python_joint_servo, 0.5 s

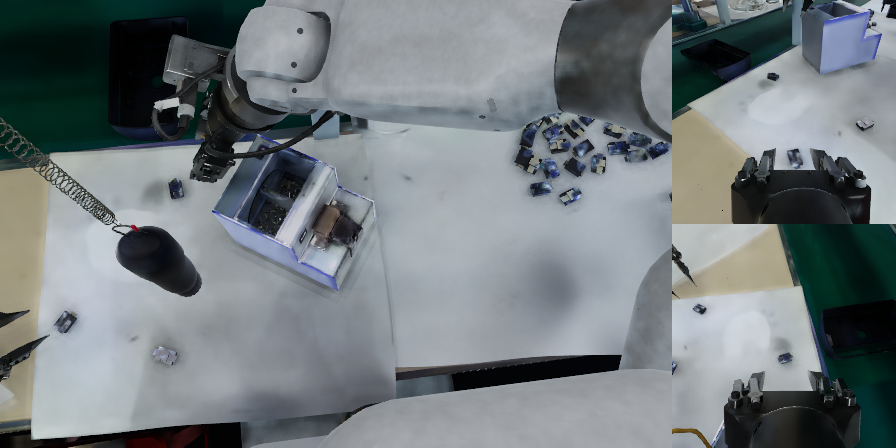R joints -111 -83 78 94 114 -28 -19, 449 167 156, 9 47 -88, 98 -19 0, 57. L joints 150 -33 -99 -104 -48 -4 63, 268 423 64, 46 -62 -63, -80 -60 1, 45. Camera 121 23 879, 28 -3 -96, -12 -99 0
right.servo_j([-1.930, -1.457, 1.363, 1.646, 1.988, -0.492, -0.332])
right.gripper.move(0.057)
left.servo_j([2.610, -0.570, -1.722, -1.817, -0.846, -0.065, 1.100])
left.gripper.move(0.045)

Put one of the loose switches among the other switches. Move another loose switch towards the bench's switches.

right.servo_j([-2.024, -1.481, 1.378, 1.581, 1.879, -0.470, -0.377])
right.gripper.move(0.056)
left.servo_j([2.610, -0.555, -1.705, -1.800, -0.839, -0.094, 1.107])
